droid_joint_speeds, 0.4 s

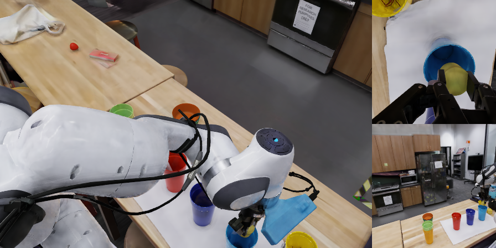R joints -9 -21 -33 -149 -16 130 -106, 307 -279 210, -1 -1 -100, -97 26 1, 32. Camera -75 -370 972, 55 42 -72, 61 -79 0

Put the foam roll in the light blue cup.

[0.00, 0.00, 0.00, 0.00, 0.00, 0.00, 0.00, 1.00]
